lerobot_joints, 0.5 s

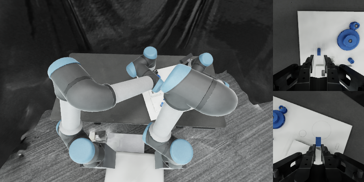R joints -213 -74 120 -145 -68 -69, 560 -343 75, 31 24 -92, 61 -79 0, 11. L joints -228 -66 101 -125 -90 -65, 494 -101 80, 0 0 -100, 28 -96 0, 22. Camera -92 -42 1046, 46 2 -89, 1 -100 -2
{"right_j1.pos": -212.9, "right_j2.pos": -73.9, "right_j3.pos": 120.2, "right_j4.pos": -144.5, "right_j5.pos": -68.0, "right_j6.pos": -69.1, "right_grip.pos": 12, "left_j1.pos": -228.1, "left_j2.pos": -66.4, "left_j3.pos": 101.4, "left_j4.pos": -124.9, "left_j5.pos": -90.1, "left_j6.pos": -64.6, "left_grip.pos": 26}

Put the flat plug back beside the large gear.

{"right_j1.pos": -214.1, "right_j2.pos": -67.0, "right_j3.pos": 120.0, "right_j4.pos": -158.9, "right_j5.pos": -71.0, "right_j6.pos": -48.7, "right_grip.pos": 0, "left_j1.pos": -228.1, "left_j2.pos": -66.4, "left_j3.pos": 101.3, "left_j4.pos": -124.9, "left_j5.pos": -90.1, "left_j6.pos": -64.6, "left_grip.pos": 27}
